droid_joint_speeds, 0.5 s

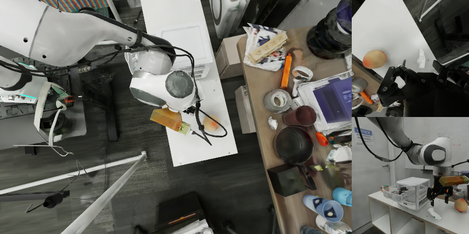R joints -10 38 -12 -91 10 128 -81, 655 -226 79, -1 2 -100, -83 56 2, 88. Camera 627 -370 860, 2 13 -99, 99 -15 0

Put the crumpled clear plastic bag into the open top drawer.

[0.03, 0.14, 0.04, -0.05, 0.02, 0.20, 0.01, 0.00]
